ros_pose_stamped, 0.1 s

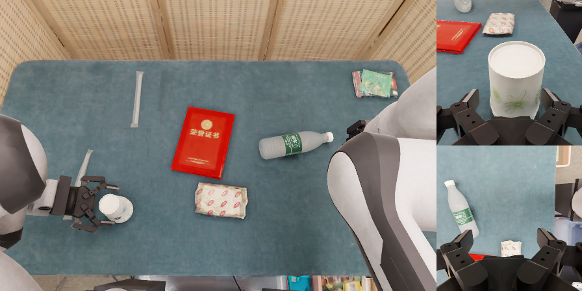R 333 -248 315, 1 0 -100, -100 1 -1, 85. L 281 291 40, 3 -83 -56, -100 -3 -1, 85. Camera 157 2 874, 36 1 -93, 6 -100 1
right_pose: {position: {x: 0.3334, y: -0.2484, z: 0.3150}, orientation: {x: -0.704, y: 0.710, z: -0.001, w: 0.003}}
right_gripper: {position: 0.0850}
left_pose: {position: {x: 0.2809, y: 0.2910, z: 0.0403}, orientation: {x: 0.632, y: -0.616, z: 0.341, w: 0.324}}
left_gripper: {position: 0.0850}

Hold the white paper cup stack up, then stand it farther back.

left_pose: {position: {x: 0.2747, y: 0.2839, z: 0.0256}, orientation: {x: 0.633, y: -0.623, z: 0.327, w: 0.322}}
